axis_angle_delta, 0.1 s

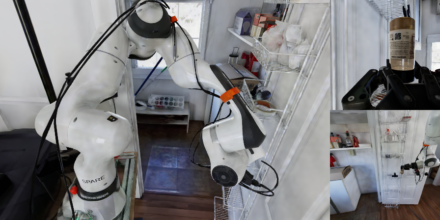R 566 182 119, 58 75 -31, -80 61 -2, 44. Camera 181 -379 631, 6 84 -53, 100 -7 1

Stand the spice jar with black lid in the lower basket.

position: 2.5 0.4 -1.1; rotation: 0.77 0.49 0.41 1.5; gripper: 0.4
